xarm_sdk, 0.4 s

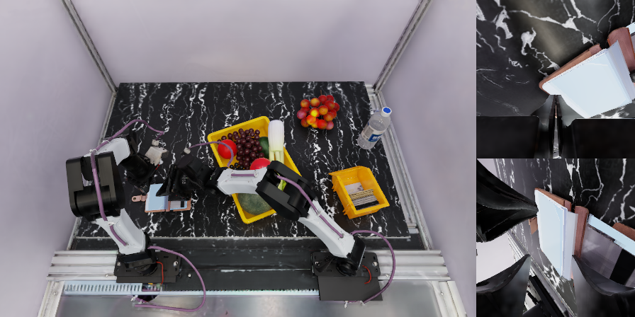R 227 278 33, 16 81 -56, 4 -57 -82, 45. L 253 351 16, 1 -18 -98, -52 -84 15, 0. Camera -172 14 963, 50 1 -86, 0 -100 -1
right.set_servo_cartesian([227.4, 277.6, 33.3, -124.5, -7.2, -6.1])
right.set_gripper_position(434)
left.set_servo_cartesian([253.2, 351.2, 15.7, 171.2, -6.1, -30.5])
left.set_gripper_position(0)

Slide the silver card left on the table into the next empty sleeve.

right.set_servo_cartesian([232.6, 259.3, 43.1, -127.1, -8.1, -6.7])
right.set_gripper_position(371)
left.set_servo_cartesian([253.7, 351.0, 29.5, 171.0, -6.3, -30.3])
